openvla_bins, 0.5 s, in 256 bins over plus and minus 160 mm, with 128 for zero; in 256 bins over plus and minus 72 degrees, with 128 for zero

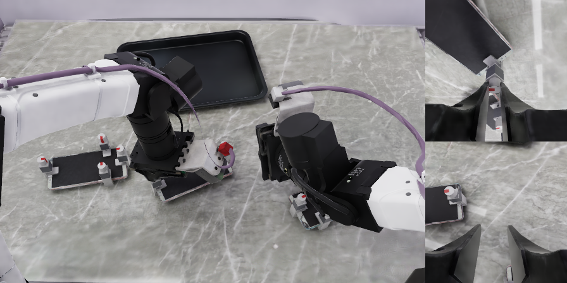R 108 17 730, -27 -39 88, 95 -26 18, 36. L -106 60 735, 15 61 78, -26 78 -57, 14. Camera 711, 0 -57 -82

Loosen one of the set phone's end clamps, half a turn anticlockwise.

128 128 128 128 128 128 106 126 128 128 130 67 45 21
